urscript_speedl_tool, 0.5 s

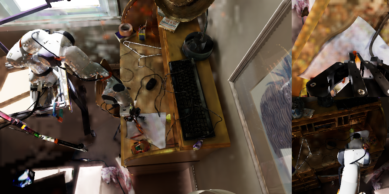R -85 1303 462, 21 94 -27, 79 0 62, 6. Camera 1320, -1 90 44, 100 1 0

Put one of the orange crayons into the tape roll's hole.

speedl(in_tool([0.004, 0.027, -0.126, 0.01, 0.04, 0.05]), a=5)
rq_move(255)
